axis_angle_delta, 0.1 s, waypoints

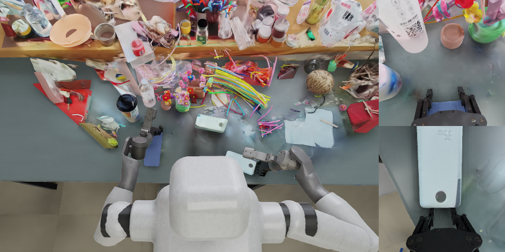R 224 -278 21, 7 23 -97, 95 -32 0, 32. L 426 206 24, 63 -14 -76, -23 -97 -1, 50. Camera 5 47 1256, 32 -1 -95, 0 -100 1

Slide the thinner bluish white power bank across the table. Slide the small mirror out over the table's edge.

right position: 0.5 2.0 0.0; rotation: -0.46 0.89 0.02 0.1; gripper: 3.1
left position: -1.5 0.0 -0.5; rotation: -0.95 0.27 -0.18 0.6
